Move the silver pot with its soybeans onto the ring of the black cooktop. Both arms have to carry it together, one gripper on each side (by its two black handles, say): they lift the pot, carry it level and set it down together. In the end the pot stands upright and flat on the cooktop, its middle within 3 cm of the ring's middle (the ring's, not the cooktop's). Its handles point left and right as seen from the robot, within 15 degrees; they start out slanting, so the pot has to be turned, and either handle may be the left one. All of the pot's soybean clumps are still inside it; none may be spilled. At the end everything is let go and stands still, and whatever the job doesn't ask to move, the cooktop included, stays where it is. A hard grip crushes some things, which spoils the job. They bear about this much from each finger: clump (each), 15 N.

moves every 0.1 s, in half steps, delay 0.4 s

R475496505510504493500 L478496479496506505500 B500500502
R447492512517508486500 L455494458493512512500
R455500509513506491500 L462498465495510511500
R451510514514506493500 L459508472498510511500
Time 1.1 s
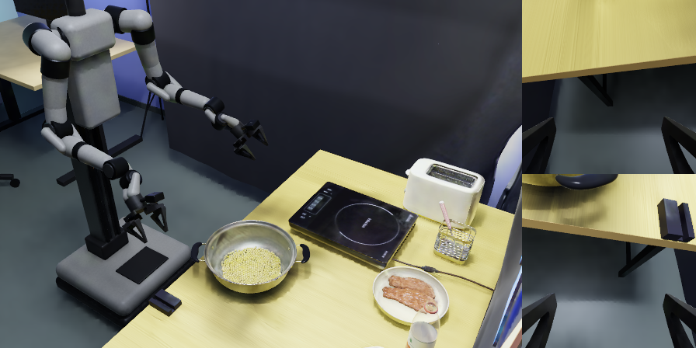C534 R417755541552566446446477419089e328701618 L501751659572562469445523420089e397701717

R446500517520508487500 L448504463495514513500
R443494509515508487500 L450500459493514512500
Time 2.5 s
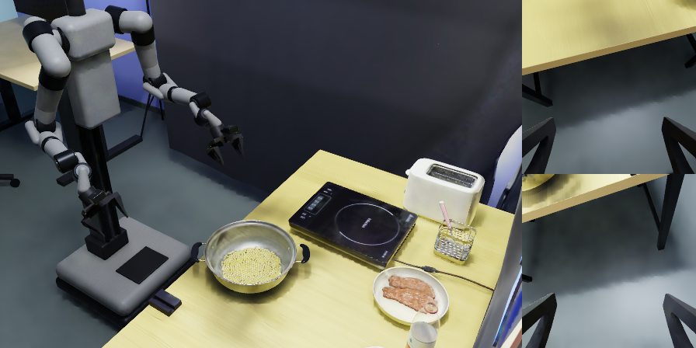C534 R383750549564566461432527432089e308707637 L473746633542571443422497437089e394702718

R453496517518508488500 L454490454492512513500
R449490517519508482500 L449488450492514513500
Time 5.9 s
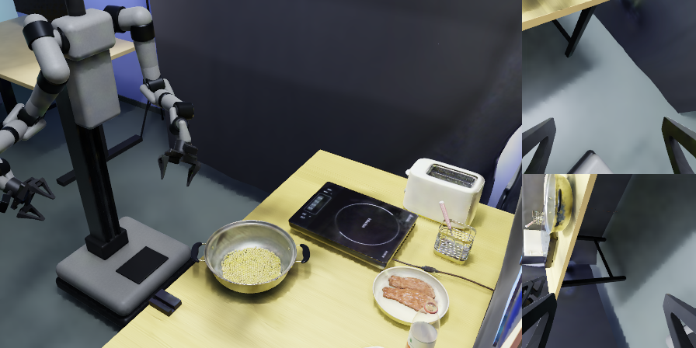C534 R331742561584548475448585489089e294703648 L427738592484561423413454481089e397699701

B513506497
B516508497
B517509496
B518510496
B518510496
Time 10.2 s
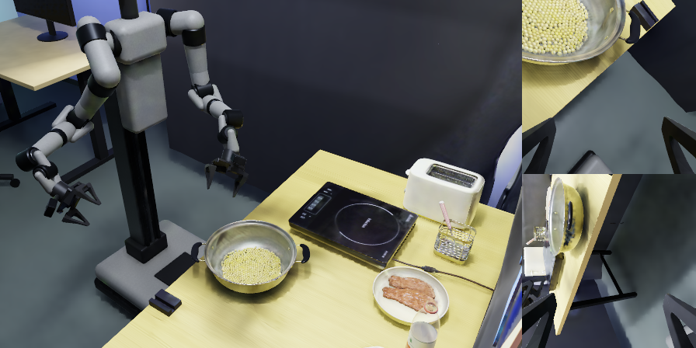C534 R369742553582548468447585493089e339703643 L467738576477561424412454489089e446699688

B517509496
B517509496
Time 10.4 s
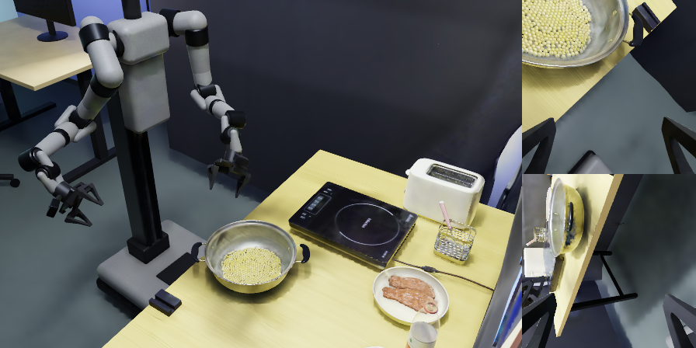C534 R371742553582548468447585493089e342703643 L469738575477561424412454489089e448699687

B517509496
B518510496
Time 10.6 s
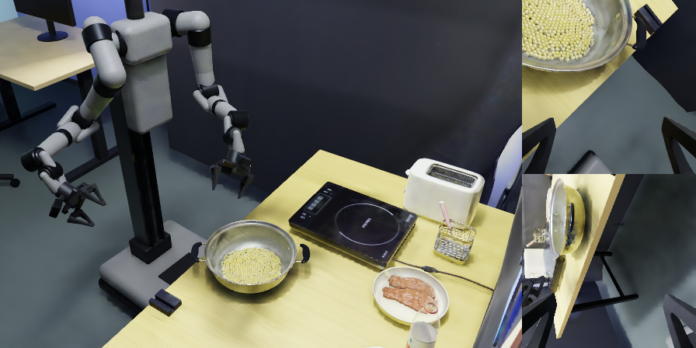C534 R373742552581548468447585493089e344703642 L472738574477561424412454489089e451699686

B518510496
B518510496
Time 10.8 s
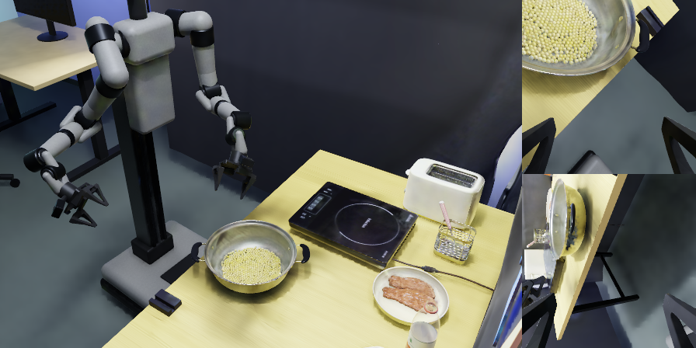C534 R375742552581548468447585493089e346703642 L474738573477561424412454490089e453699685

B518510496
B518509496
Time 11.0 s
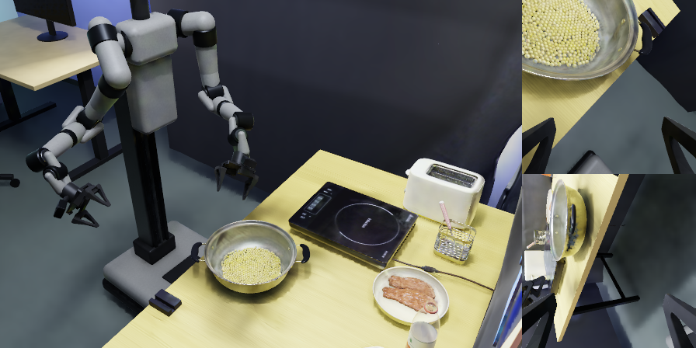C534 R377742551581548467447585494089e348703642 L476738573476561425412454490089e456699685

B518509496
B517509496
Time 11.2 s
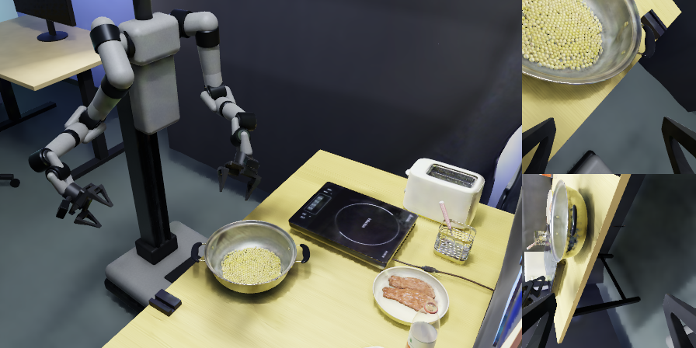C534 R379742551581548467447585494089e351703641 L478738572476561425412454490089e458699684

B517510496
B517510496
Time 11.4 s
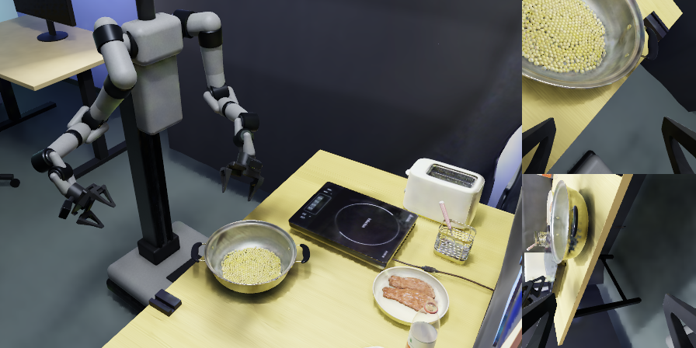C534 R381742550581548466447585494089e353703641 L480738571476561425412454491089e461699683

B518510496
B518510496
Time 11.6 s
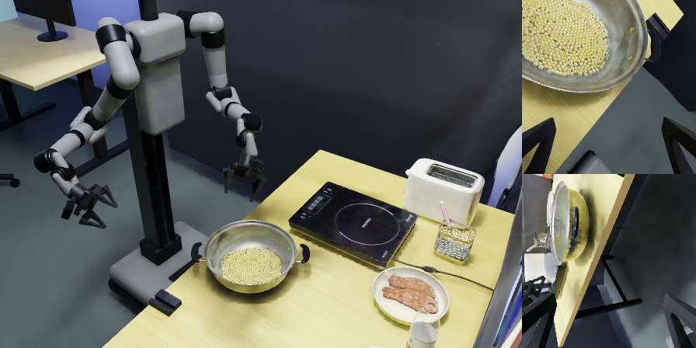C534 R383742550581548466447585494089e356703640 L482738570475561425412454491089e464699682

B518509496
B518509496
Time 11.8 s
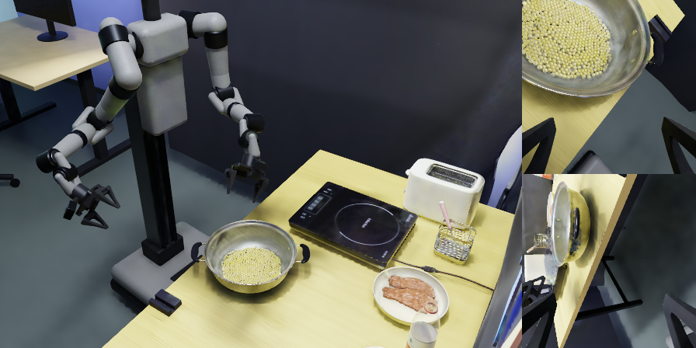C534 R385742549581548466447585495089e358703640 L484738569475561425412454492089e466699681

B518509496
B517510496
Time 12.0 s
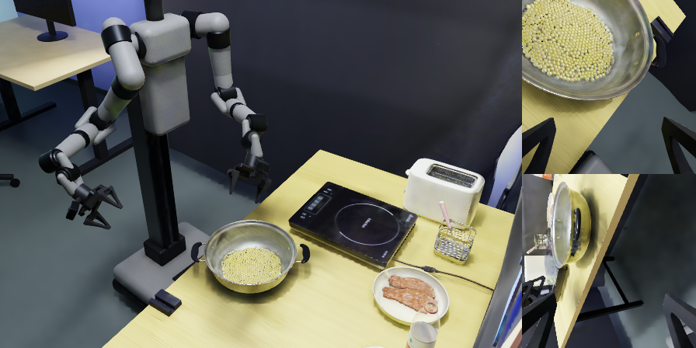C534 R387742549580548465447585495089e360703640 L486738568475561425412454492089e469699680

B517510496
B517510496
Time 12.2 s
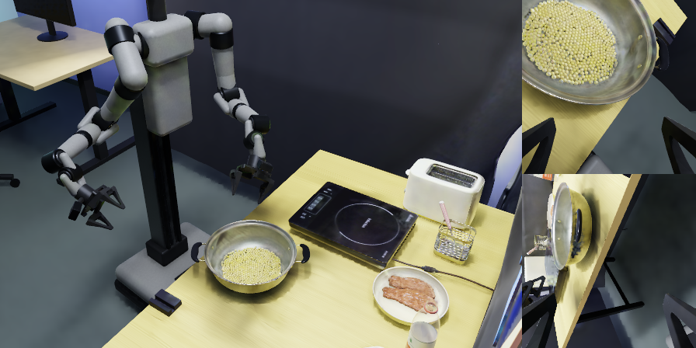C534 R389742548580548465447585495089e363703639 L488738567474561425412454492089e471699679

B518510496
B518509496
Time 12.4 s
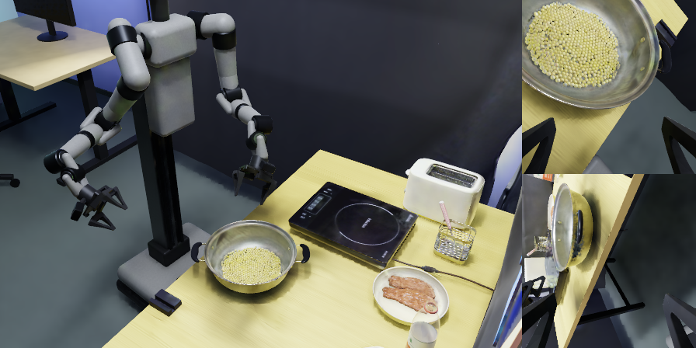C534 R391742548580548465447585495089e365703639 L490738566474561425412454493089e474699678

B518509497
B518509497
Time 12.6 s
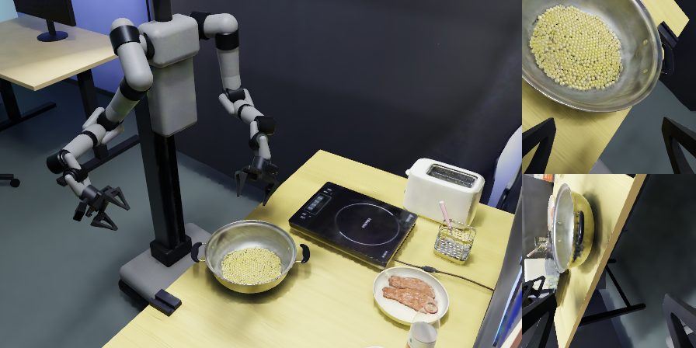C534 R393742547580548464447585495089e367703638 L492738565474561425412454493089e476699678

B517510496
B517510496
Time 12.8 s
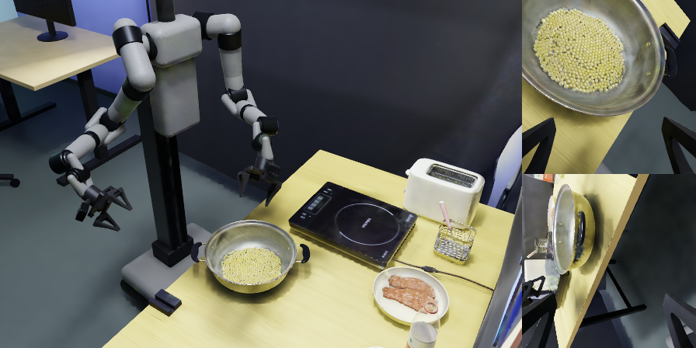C534 R395742547580548464447585496089e370703638 L494738564473561426412454493089e479699677

B517510496
B518510496
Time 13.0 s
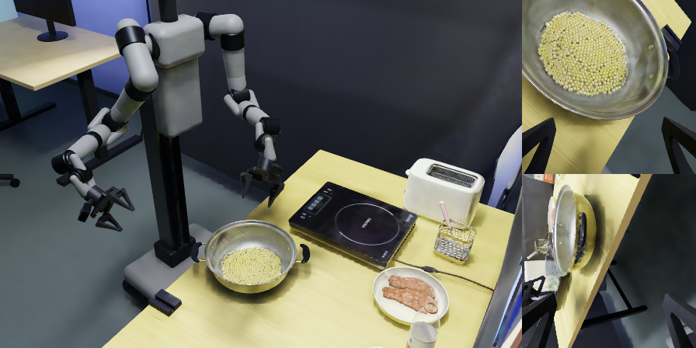C534 R397742546580548464447585496089e372703637 L496738563473561426412454494089e481699676

B518509496
B518509496
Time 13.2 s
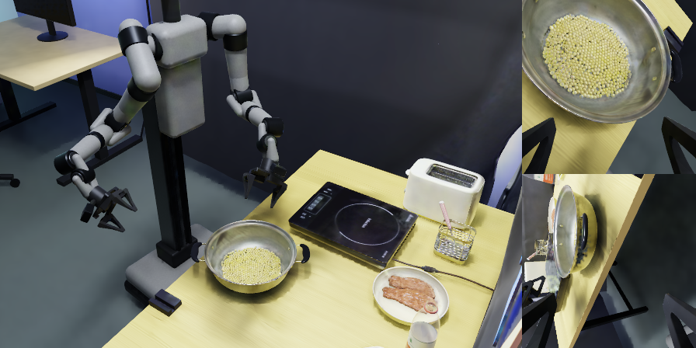C534 R399742545580548463447585496089e374703637 L498738562473561426412454494089e484699675

B518509496
B517510496
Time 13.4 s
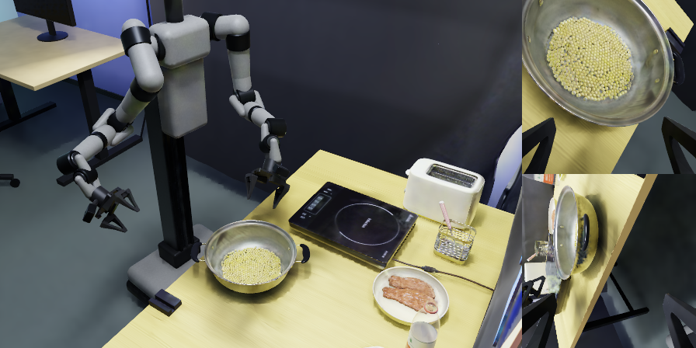C534 R401742545579548463447585496089e377703636 L500738561472561426412454495089e486699674

B517510496
B517510496
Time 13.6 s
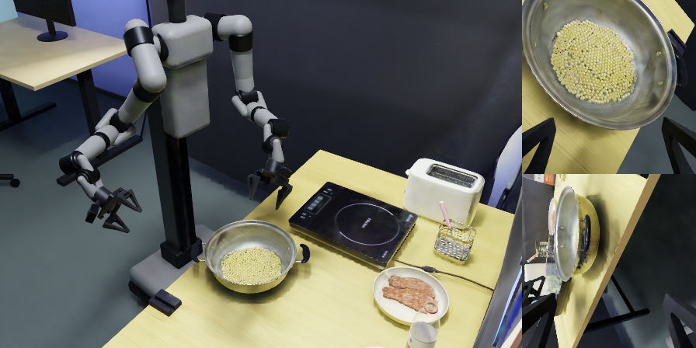C534 R403742544579548463447585497089e379703636 L502738560472561426412454495089e489699673

B518510496
B518510496
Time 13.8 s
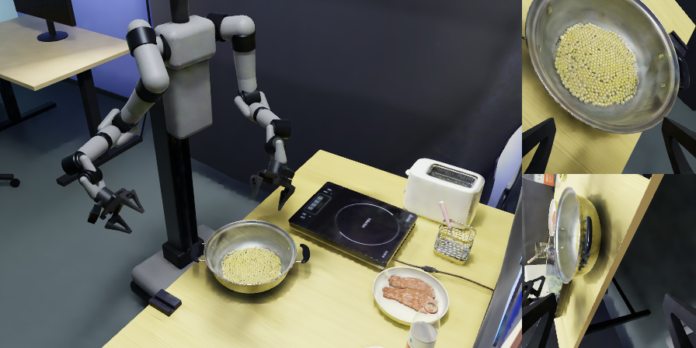C534 R405742544579548462447585497089e381703635 L504738559472561426412454495089e491699672

B518510496
B518509496
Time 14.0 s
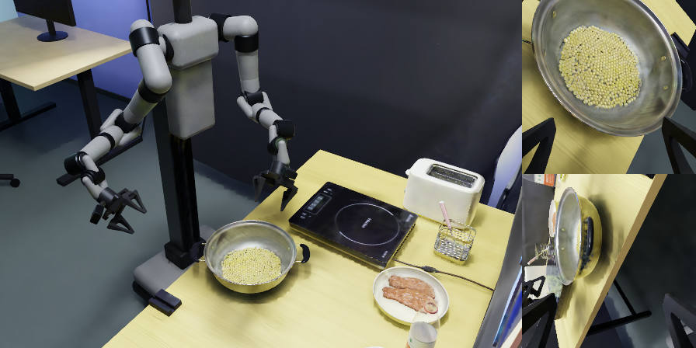C534 R407742543579548462447585497089e384703635 L506738558472561426412454496089e494699671

B517509496
B517509496
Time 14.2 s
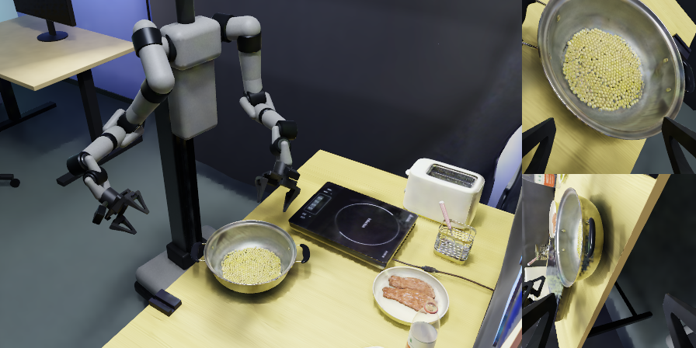C534 R409742542579548462447585497089e386703634 L508738557471561426412454496089e496699670

B517510496
B517510496
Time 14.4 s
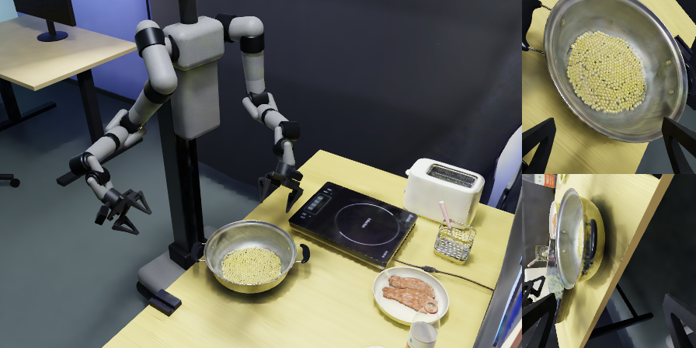C534 R411742542579548461447585497089e388703634 L510738556471561426412454496089e499699669

B518510496
B518510496
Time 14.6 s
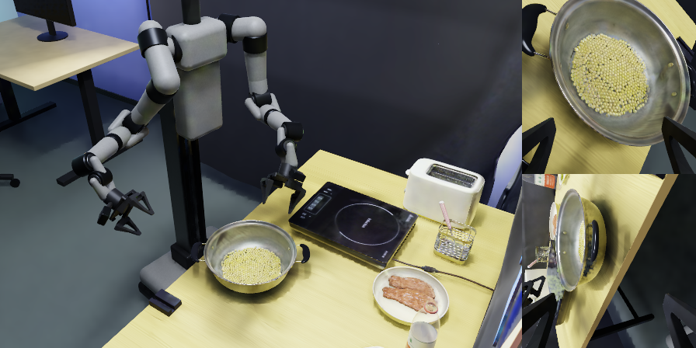C534 R412742541578548461447585498089e391703633 L512738555471561427411454497089e501699668

B518510496
B518509496
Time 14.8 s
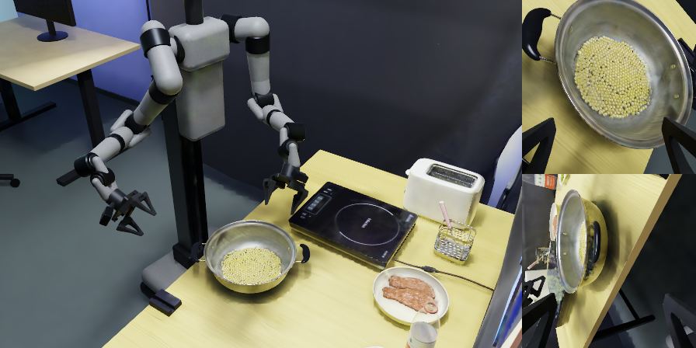C534 R414742540578548461447585498089e393703633 L514738554470561427411454497089e503699667

B518509496
B517509496
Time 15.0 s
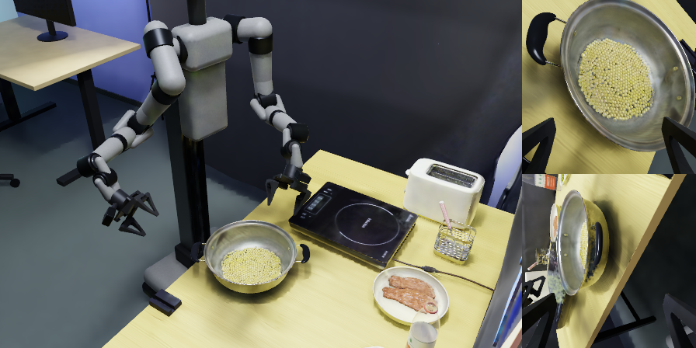C534 R416742540578548460447585498089e395703632 L516738552470561427411454498089e506699666

B517510496
B517510497
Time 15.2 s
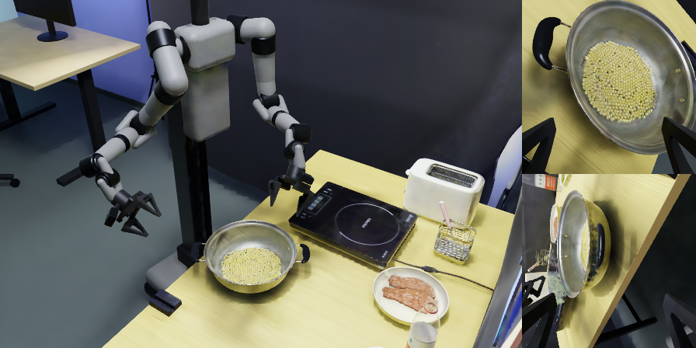C534 R419742539578548460447585498089e398703631 L519738551470561427411454498089e509699664

B517510496
B518510496
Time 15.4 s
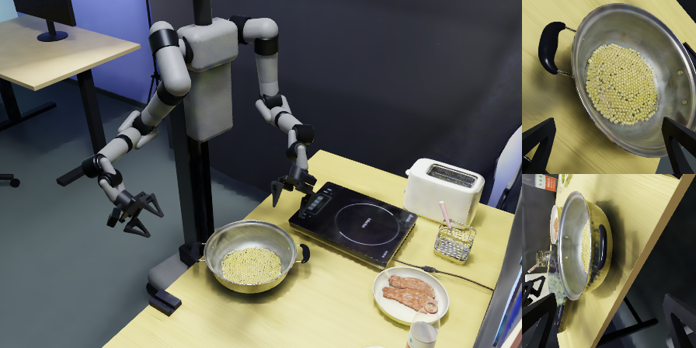C534 R420742538578548460447585499089e400703631 L520738550469561427411454498089e511699664

B518510496
B518510496
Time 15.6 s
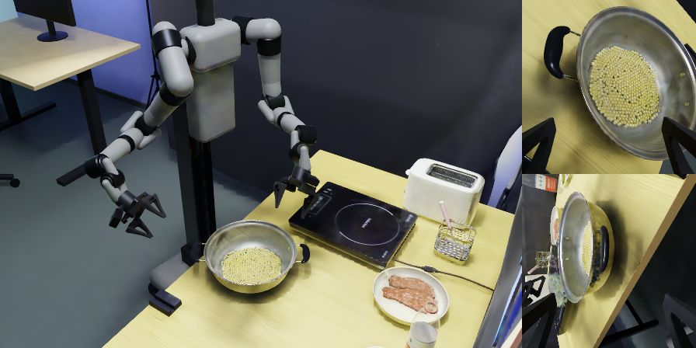C534 R422742538578548459447585499089e403703630 L522738549469561427411454499089e514699662

B518509496
B517509496
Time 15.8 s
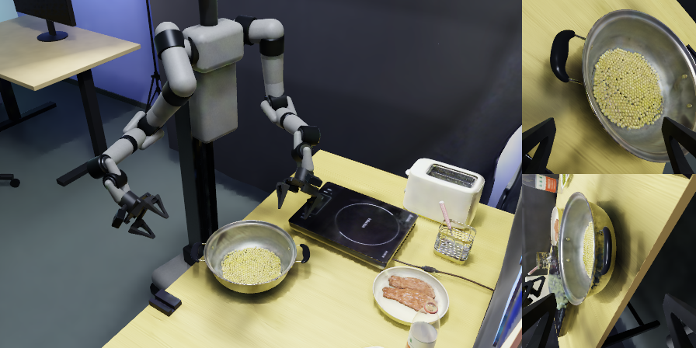C534 R424742537577548459447585499089e404703630 L524738548469561427411454499089e516699662

B517509496
B517510496
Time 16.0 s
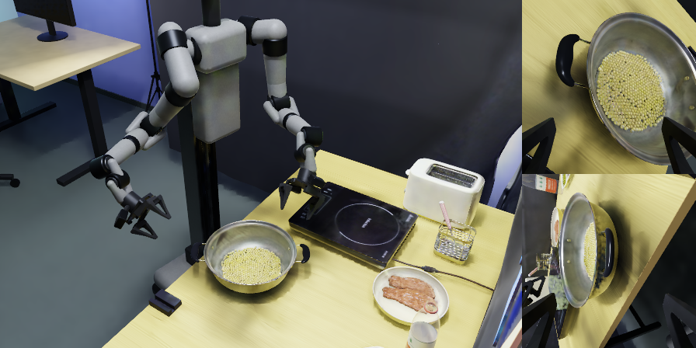C534 R426742536577548459447585499089e407703629 L526738547468561427411454499089e518699660

B517510496
B518510496
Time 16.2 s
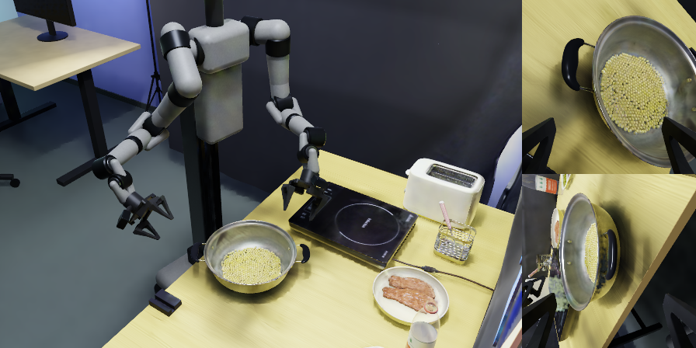C534 R428742536577548459447585499089e409703628 L528738546468561428411454500089e521699659

B518510496
B518510496
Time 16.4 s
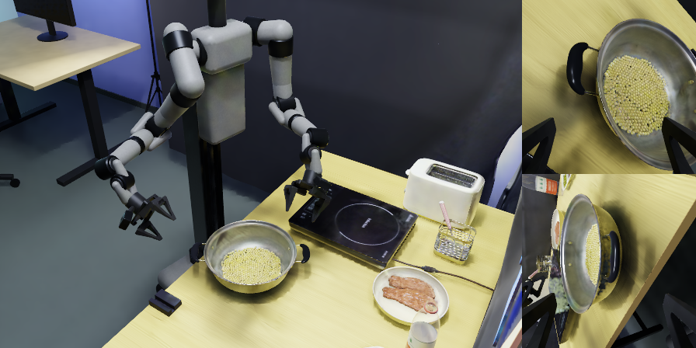C534 R430742535577548458447585500089e411703628 L530738545468561428411454500089e523699658

B518510496
B517510496
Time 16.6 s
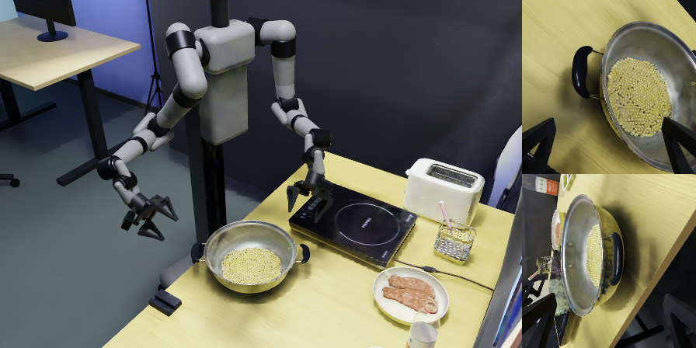C534 R432742534577548458447585500089e414703627 L532738543468561428411454500089e525699657

B517509496
B517509496
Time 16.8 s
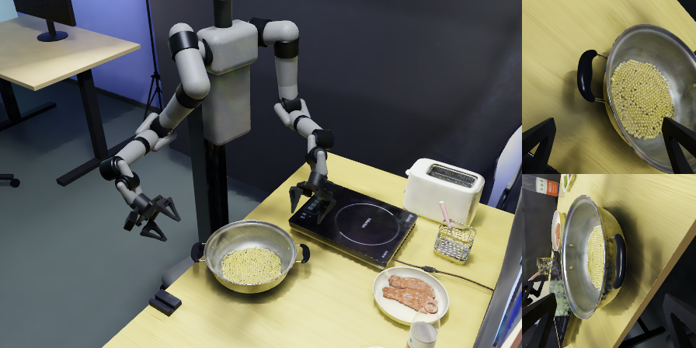C534 R434742533577548458447585500089e416703626 L534738542467561428411454501089e528699656

B517509497
B518510497
